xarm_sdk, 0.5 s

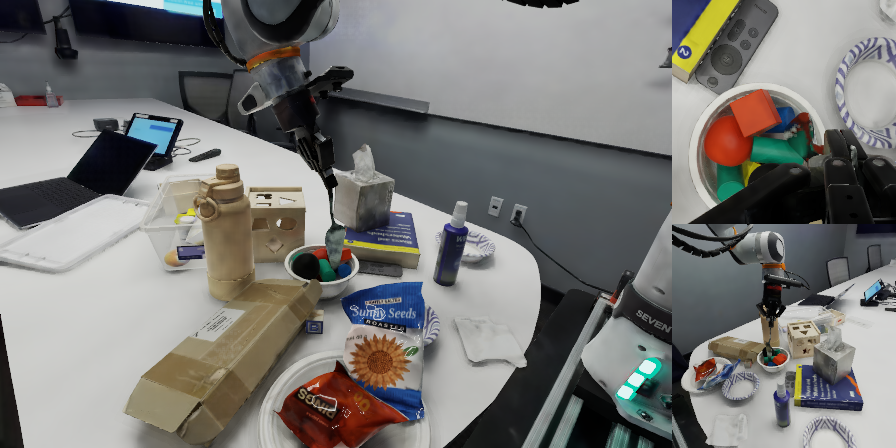R 508 138 236, -40 -29 -87, -89 34 30, 3. Camera 69 566 444, 63 -64 -43, -69 -72 6
arm.set_servo_cartesian([507.8, 137.7, 236.2, 161.3, -22.9, -103.2])
arm.set_gripper_position(32)

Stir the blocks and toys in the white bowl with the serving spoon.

arm.set_servo_cartesian([500.1, 145.7, 223.5, 155.1, -20.3, -100.6])
arm.set_gripper_position(1)
